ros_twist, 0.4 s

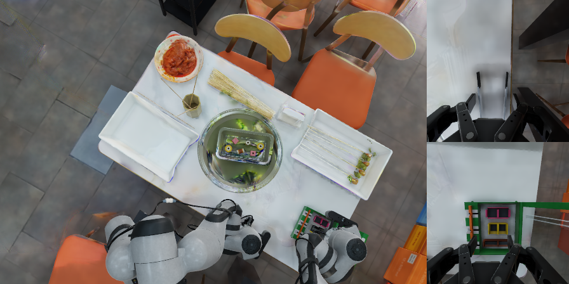R 416 -343 107, 2 0 -100, 7 -100 0, 65. L 244 -62 14, 0 2 -100, -100 0 0, 76. Camera 352 144 1475, 12 8 -99, 52 -85 0

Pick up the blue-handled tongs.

right_twist: {linear: {x: -0.001, y: 0.000, z: -0.001}, angular: {x: 0.00, y: 0.00, z: 0.00}}
right_gripper: {position: 0.065}
left_twist: {linear: {x: 0.000, y: 0.000, z: 0.001}, angular: {x: 0.00, y: 0.00, z: 0.00}}
left_gripper: {position: 0.076}
